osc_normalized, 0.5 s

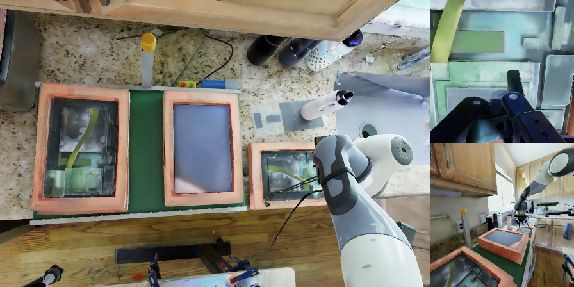R 509 -372 70, 1 0 -100, 100 0 1, 39. Camera 452 199 934, 13 -25 -96, -4 -97 24

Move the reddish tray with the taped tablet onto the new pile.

[0.229, 0.223, -0.014, 0.000, 0.001, -0.005, -0.23]
